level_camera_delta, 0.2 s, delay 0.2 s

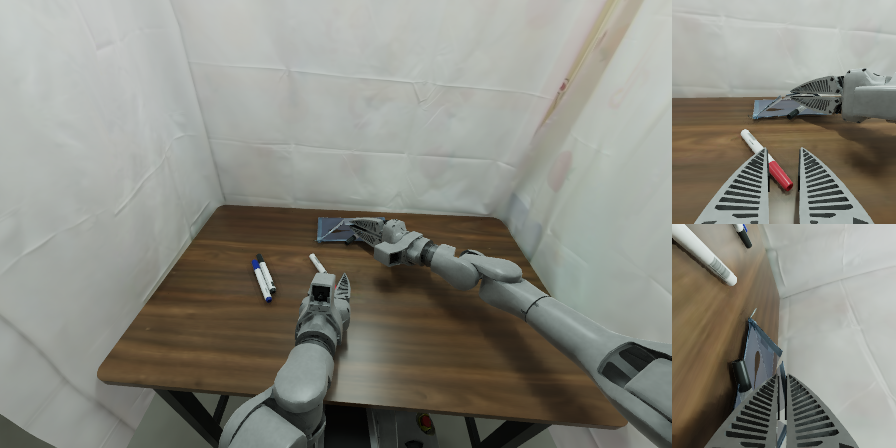R 57 509 640, -69 17 70, 1 -97 25, 8. L -4 527 446, 13 36 93, 99 -1 -13, 39. Base. Camera 567, 0 62 78, 100 0 0

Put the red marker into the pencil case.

R500500500500500500494 L499503493500497501501 B500500500
